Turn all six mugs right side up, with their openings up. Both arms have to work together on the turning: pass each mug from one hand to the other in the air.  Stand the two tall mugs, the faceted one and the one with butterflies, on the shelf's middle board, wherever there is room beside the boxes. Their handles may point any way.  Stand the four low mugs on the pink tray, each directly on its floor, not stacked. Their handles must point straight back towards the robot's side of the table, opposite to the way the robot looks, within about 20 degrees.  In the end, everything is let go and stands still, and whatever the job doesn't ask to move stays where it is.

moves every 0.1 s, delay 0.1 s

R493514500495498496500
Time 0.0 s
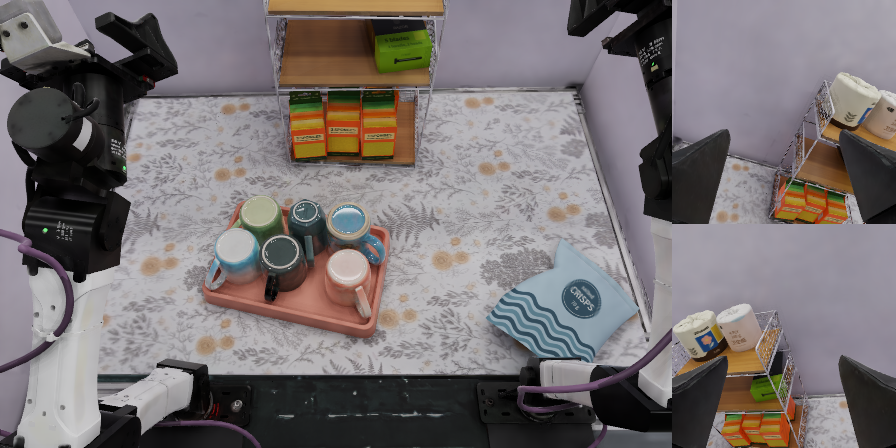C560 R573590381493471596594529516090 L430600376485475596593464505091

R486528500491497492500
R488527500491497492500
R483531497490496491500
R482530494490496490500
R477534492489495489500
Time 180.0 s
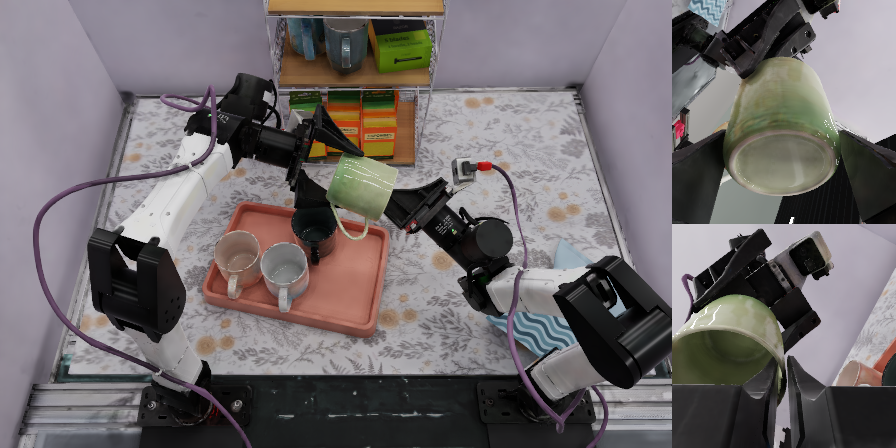C560 R509675369430467563499589546005 L501665366595530488532416543090

R500502501 L463493515501498501500
R500503501 L454493521503495501500
R499503500 L450496521504493502500
R499501498 L464503513504496504500
R500497499499501497495 L467510511502495506500
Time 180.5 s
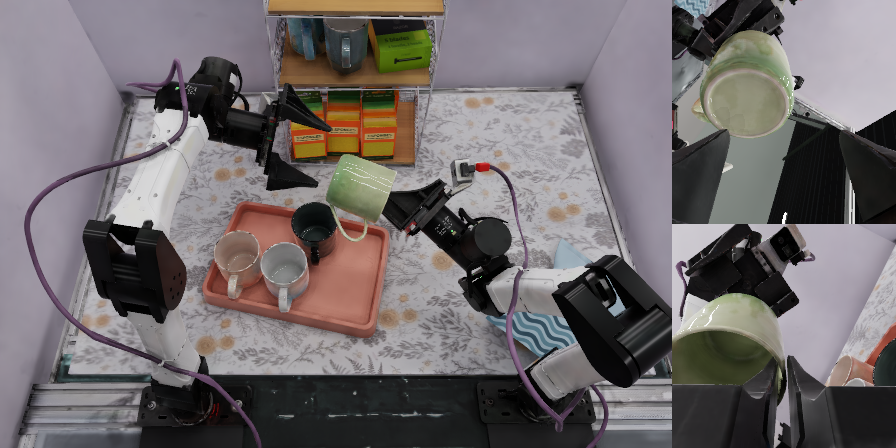C560 R508679369428472564502591542005 L488657373597524492525414545091

R501496499499503495495 L467514513500493508500
R501500499497503491495 L460512518500490508500
R501495498499503494495 L466513516500491508500
R502493498498503492495 L466512516500491508500
R502492498498504491495 L466513516499490508500
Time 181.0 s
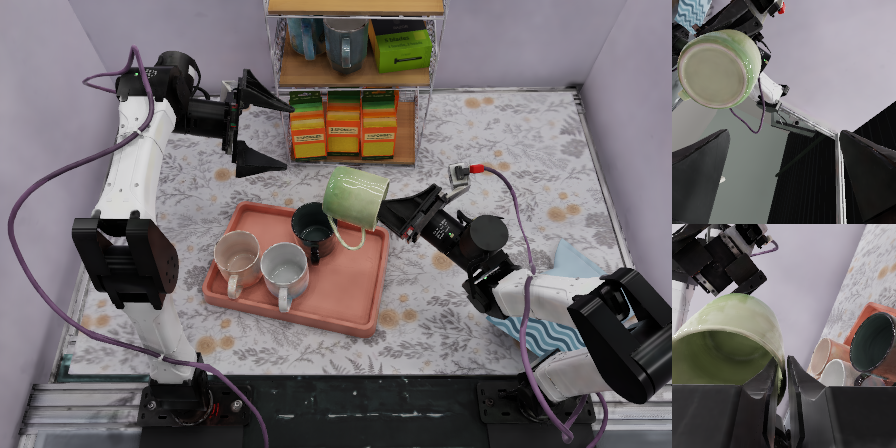C560 R508685368426486565513593535005 L475655379597524503520414547091

R503490498497505489495 L460511521499488508500
R502482501500504493495 L466513517499490508500
R502482501499505490495 L479515510499494508500
R502485501497505486495 L492519503499498508500
R503487497494506482495 L497519501499500508500
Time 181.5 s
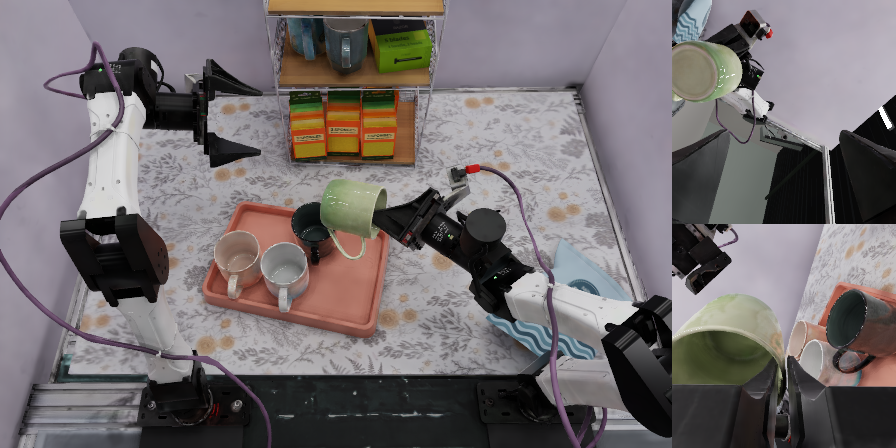C560 R508689366425505566530592527005 L465652385596524514514414549091

R503486495494505480495 L497519501499500508500
R505489495493506478495 L497519501499500508500
R506495495491506477495 L497519501499500508500
R507497494491506476495 L497518502499499508500
R508497494491506476495 L498515502499499507500
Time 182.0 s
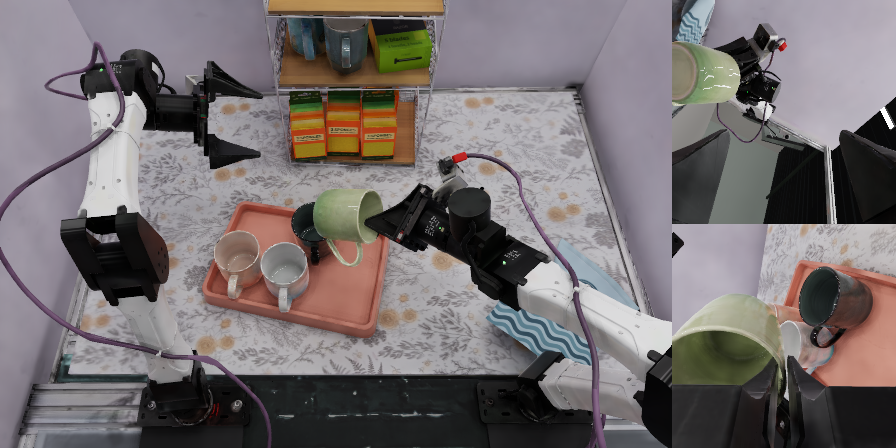C560 R508689362432532565554582516005 L465654384596525513515414549091

R507496494491506477495 L498511501499499506500
R507498495490506477495 L499508501499499504500
R507499495490506476495 L499505500
R508498494491506476495 L500502500
R508497494491506476495
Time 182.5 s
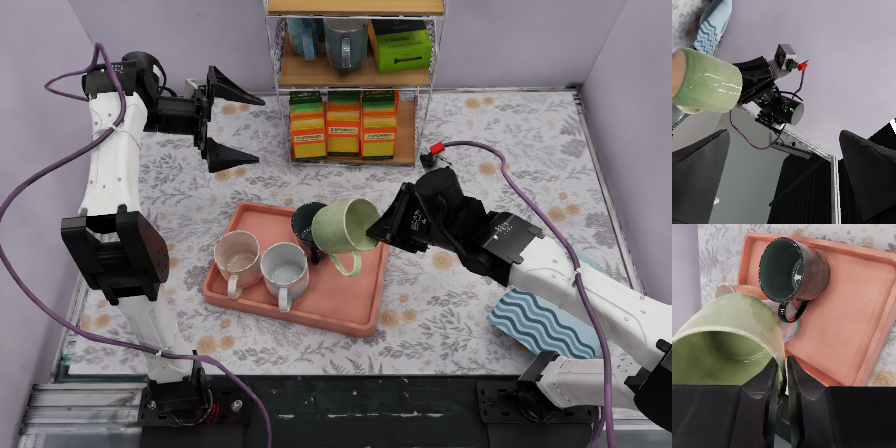C560 R508691359447561559577564503005 L464658385594531514520416550091

R509497493491506476495 L500497500
R510497493491507476495 L500497500
R510498493491507476495 L500497500
R512498491491507475495 L501497500
R513498491491508475495 L500497500
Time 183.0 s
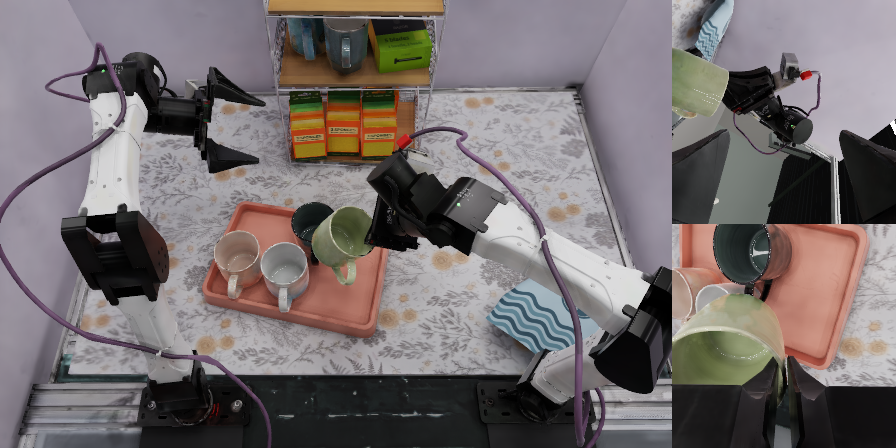C560 R507693355469581550593538496005 L464658385594531514521416550091

R512498492491508475495 L500497499
R511498492492508475495 L500497499
R510497494493507479495 L501497499
R511497494495505482495 L501497499
R512496494496505485495 L500497499
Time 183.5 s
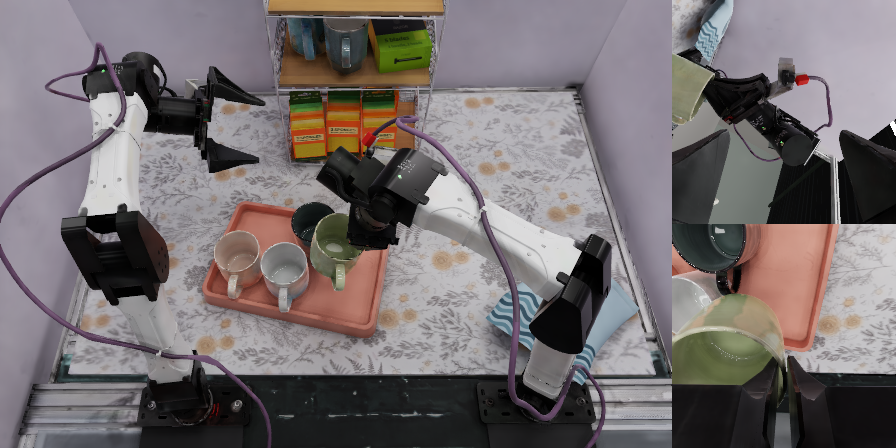C560 R504694354492592539599512491005 L464658385594531514521416550091

R511494495497504486495 L500497499
R511493497499504490495 L500497499
R512494497501504492495 L501497498
R516494497502504494495 L501498498
R515493498502504495495 L500498499
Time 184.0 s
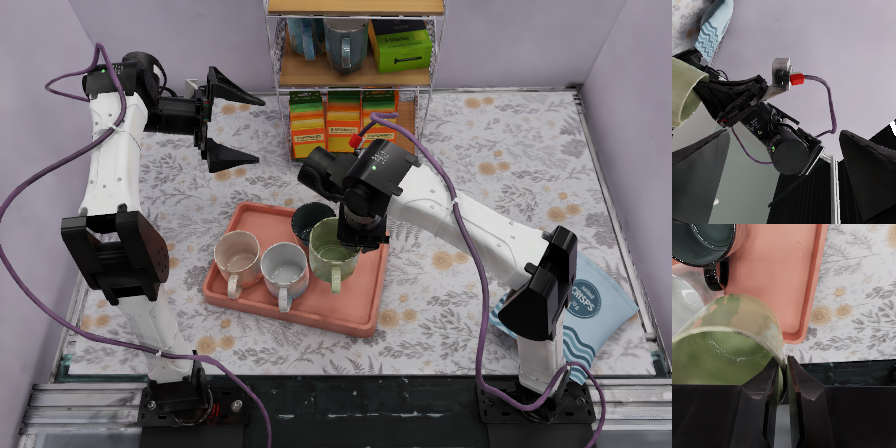C560 R503695353501594534599503490005 L464658385594531514521416550091

R513493499503503495495 L500498499
R513492500503503495495 L500498499
R511492500503503496495 L501498499
R507493500502502498495 L500498499
R504495501 L500498499
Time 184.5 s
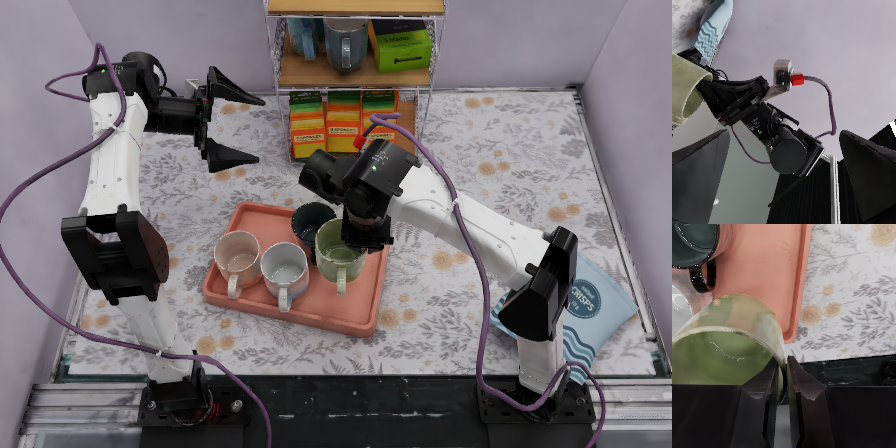C560 R506694352506593535599499488005 L464658385594531514520416550091

R502497500
R500497500
R499497500
R499497500
hold
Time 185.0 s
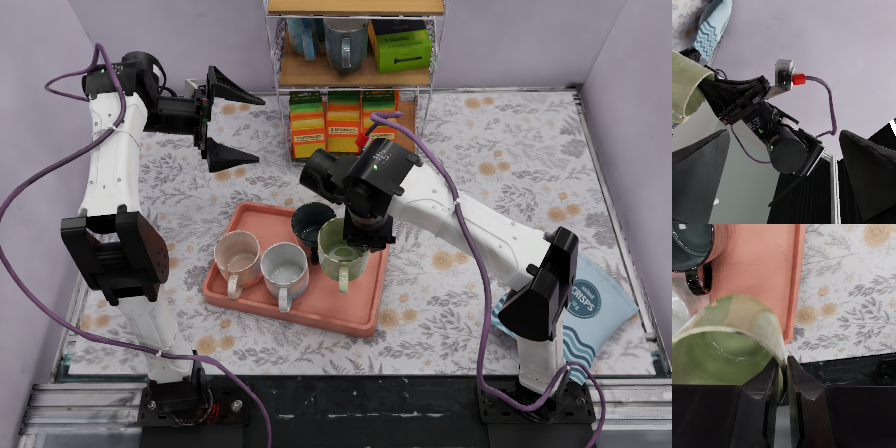C560 R507693352507593536599498487005 L464657385594531514520416550091

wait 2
R497507501499500499495
R495515503499500497495
R492528505500500499495
R488541508501500501495
R490553507
R492551505
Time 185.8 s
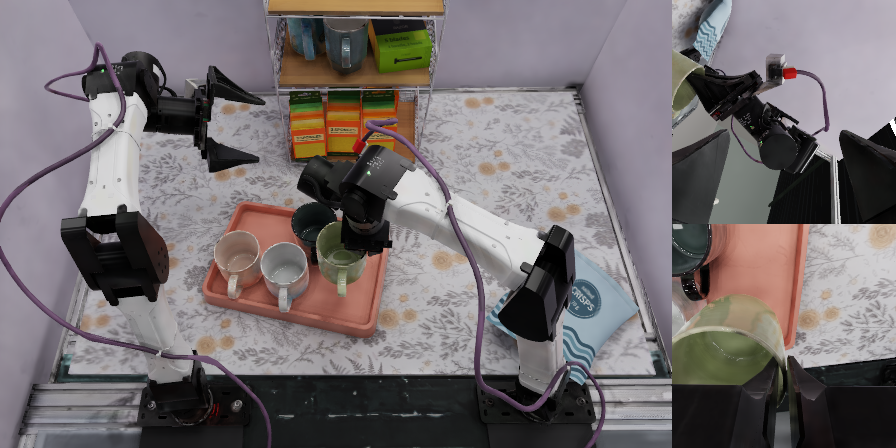C560 R506700353509593535599496487005 L464657385594531514520416550091

R493541504502500503495
R493531504503500504495
R494525503503500504495
R495517503502500503495
R498515501
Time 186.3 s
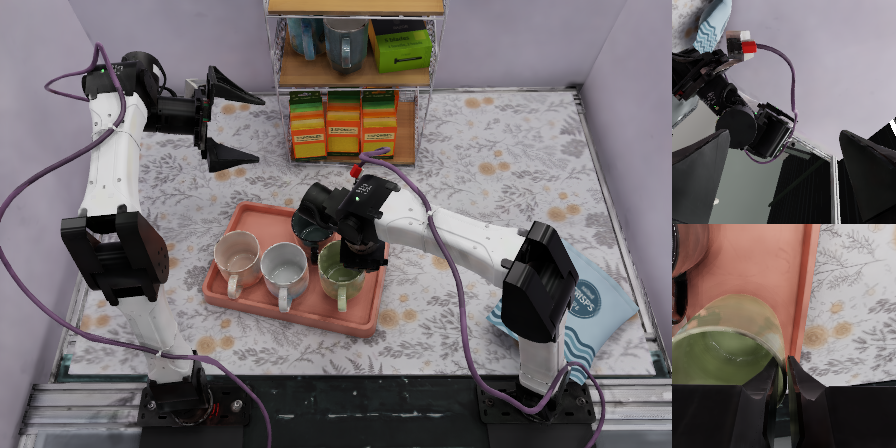C560 R506716353509593534599495487005 L464657385594531514520416550091

R499513501
R502516499
R503516498500500499495
R503513499
R502512499
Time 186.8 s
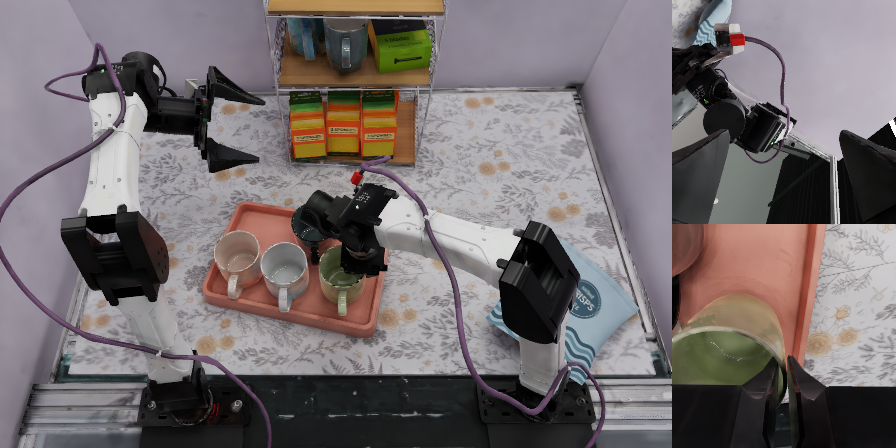C560 R506720353509593535599495487005 L464657385594531514520416550091

R503514499
R504514498499500499495
R503510499
R502507499
R502507499
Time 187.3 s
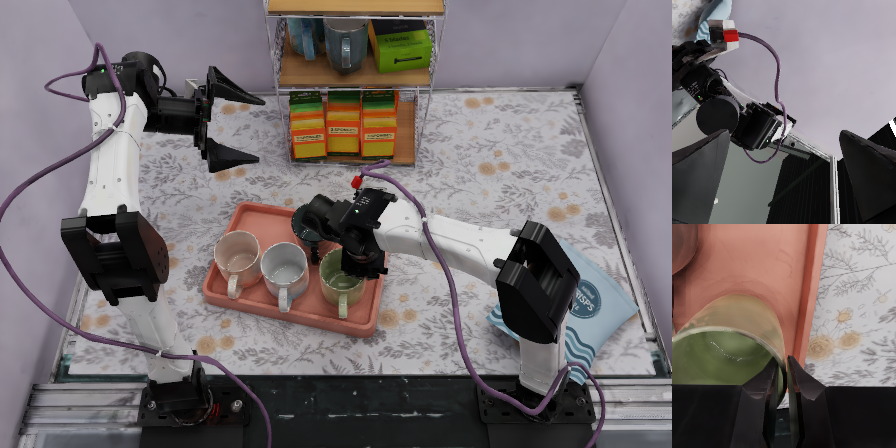C560 R506722353509593535599495487005 L464657385594531514520416550091

R502507499
R503507498
R503507498
R503506498
R502503499
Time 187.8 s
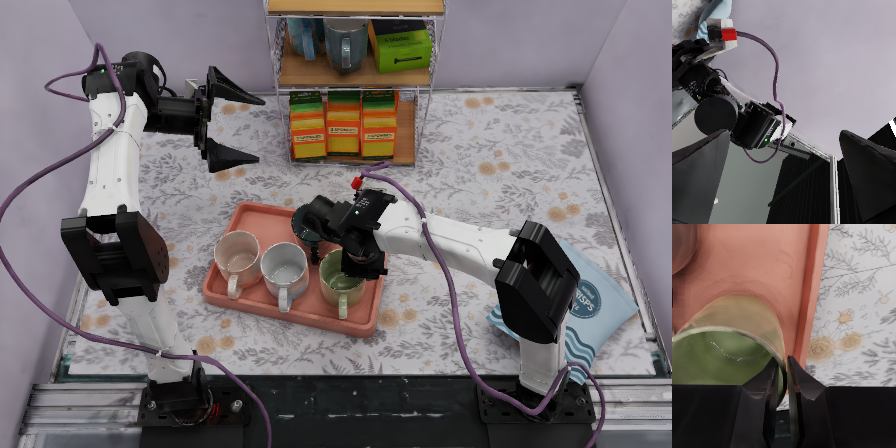C560 R506723353509593535599495487005 L464657385594531514520416550091

R501502500
R501502499
R501502499
R501502499
R501502499
R501502499
hold
R501502499
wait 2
R502501499500500499540
R502500499499500499540
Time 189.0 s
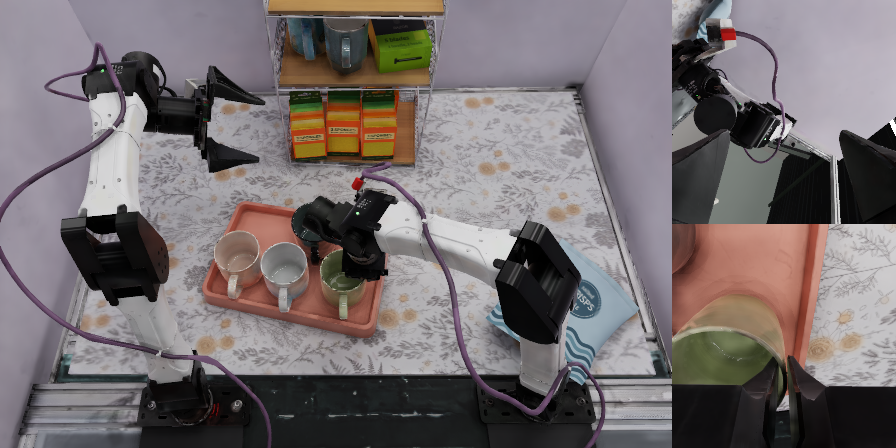C560 R507724353509593535599496487008 L464657385594531514520416550091

R502499499499500499540
R502496499499500499540
R505486497499500497540
R507475495498500496530
R508455495498500496508
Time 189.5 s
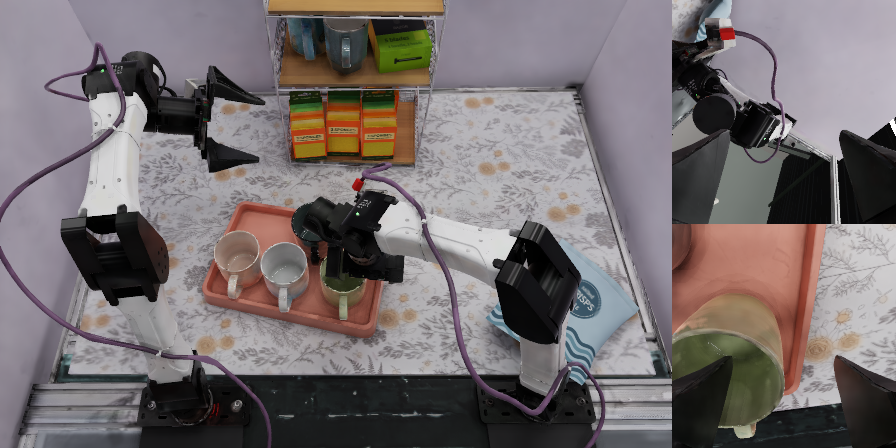C560 R507723352510594534599494487084 L464657385594531514520416550091

R508439496498500496500
R513433503499503498500
R520436509499507498500
R533458516498511497500
R543477522497514496500
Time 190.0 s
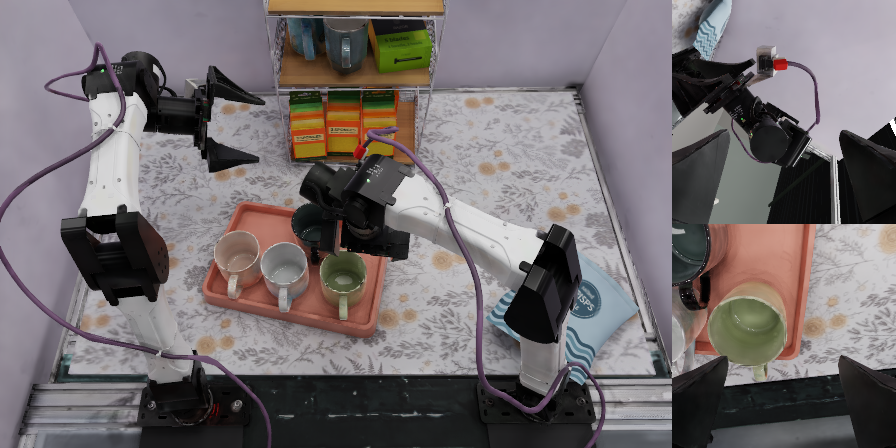C560 R507700355506593537599499484089 L464657385594531514520416550091

R543493521496514495500
R542496520497513496500
R540496520498513497500
R539496520499513498500
R541496521499514498500
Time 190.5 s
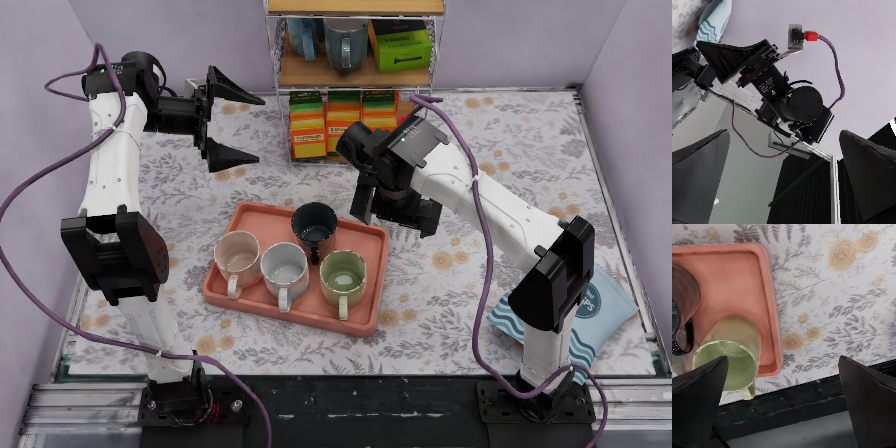C560 R521697365515593533594497466089 L464657385594531514520416550091

R542497521499514498500
R540497520499513498500
R541497520498513498500
R541497519498513498500
R538497518498512498500
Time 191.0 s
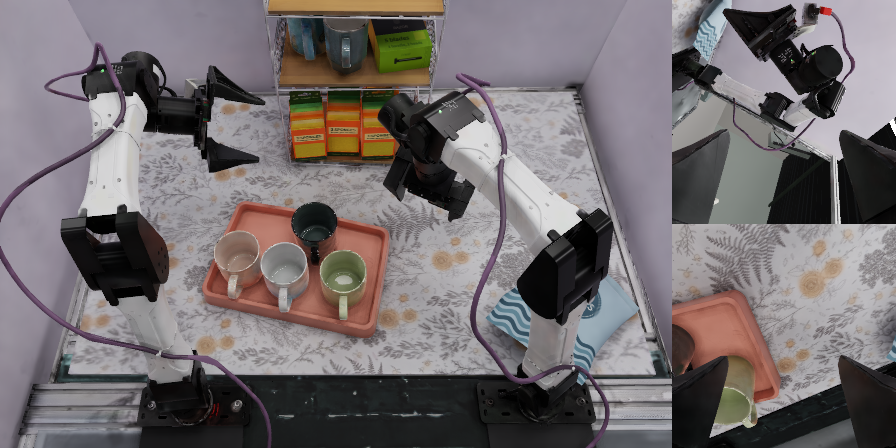C560 R536697375521593529586496449089 L464657385594531514520416550091

R527497513498508498500
R520497512499507498500
R517500511498505498500
R516502512498505498500
R517503512497506498500
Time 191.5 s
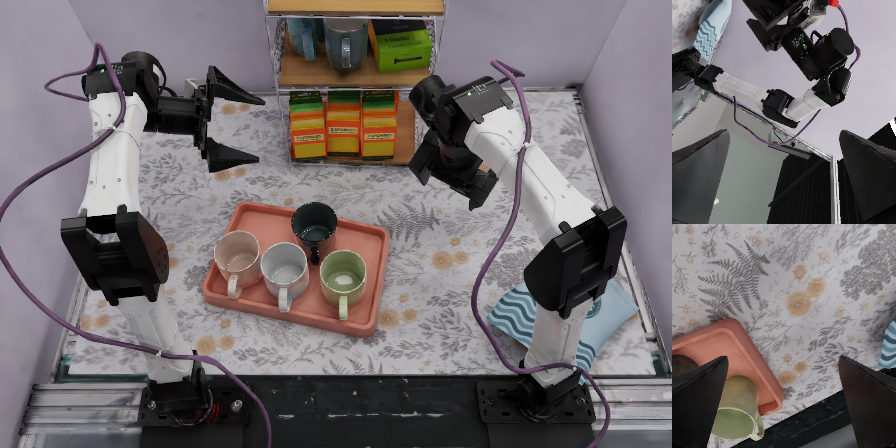C560 R546695380524593527579497439089 L464657385594531514520416550091

R515503510497505498500
R512503508498504498500
R510503507498503498500
R510503507498503498500
R510503508498503498500
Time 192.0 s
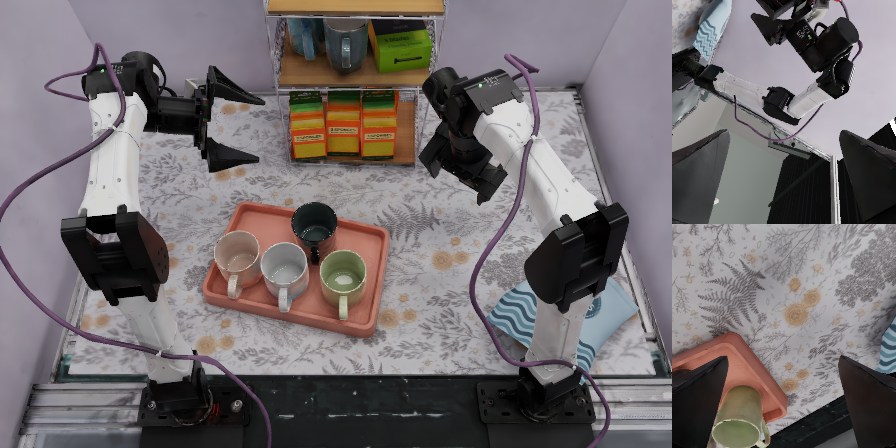C560 R550695383526593526575497434089 L464657385594531514520416550091

R510503508498503498500
R507503506497502498500
R505503504497501498500
R504503502497501498500
R504503501497501498500
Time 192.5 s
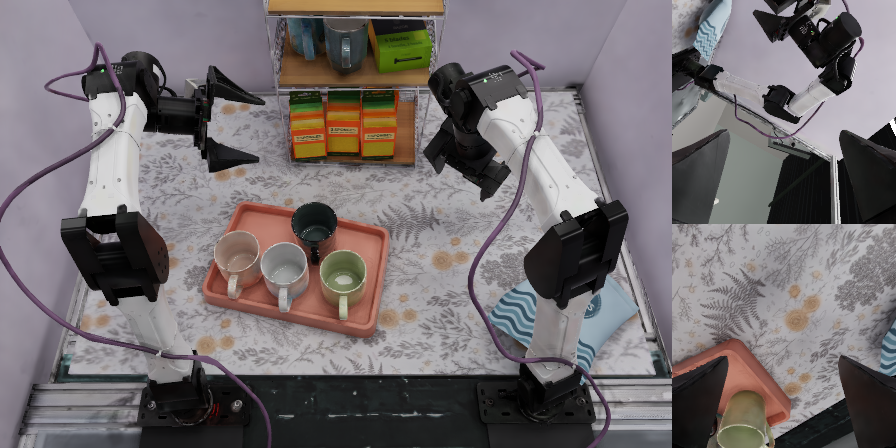C560 R552695385526593525574498432089 L464657385594531514520416550091

R504503501497500498500
R503503501497500498500
R503503501
R503502500
R502500499
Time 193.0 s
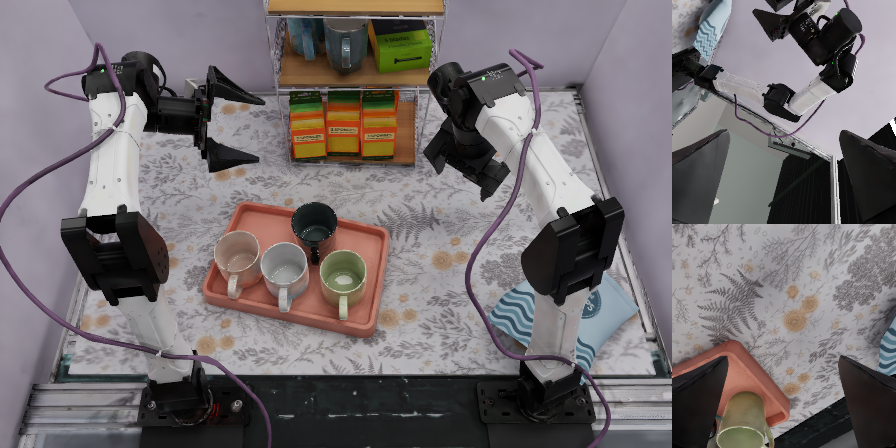C560 R552696385527593523573495432089 L464657385594531514520416550091

R502499499
R501499500
hold
hold
hold
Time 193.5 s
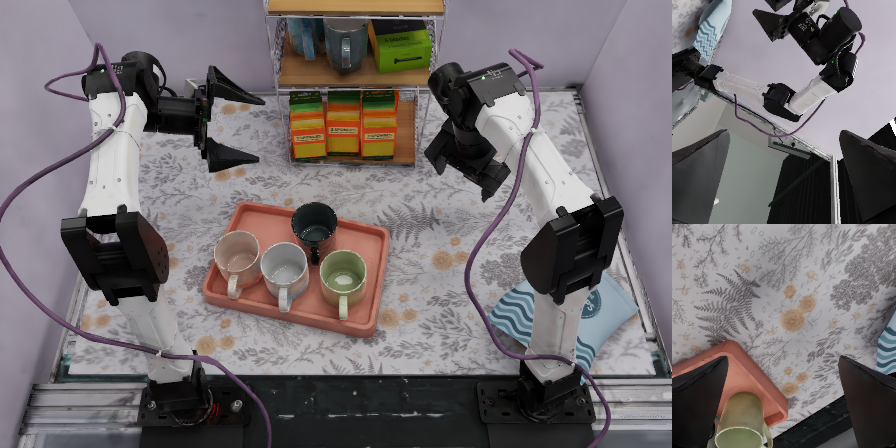C560 R553696385528593522573495432089 L464657385594531514520416550091

hold
hold
hold
hold
hold
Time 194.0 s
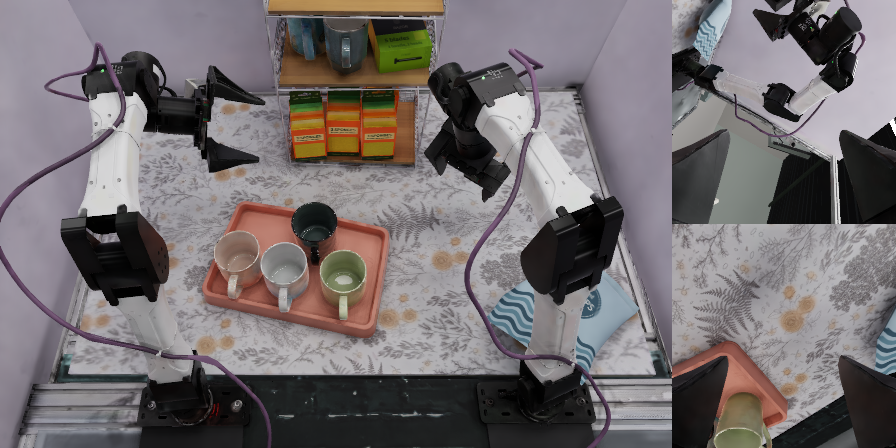C560 R553696385528593522573494432089 L464657385594531514520416550091

hold
hold
hold
hold
hold
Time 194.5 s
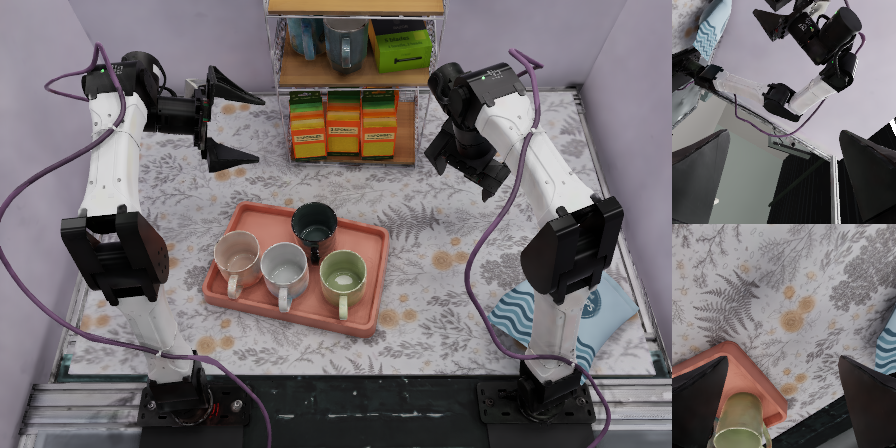C560 R553696385528593522573494432089 L464657385594531514520416550091

done
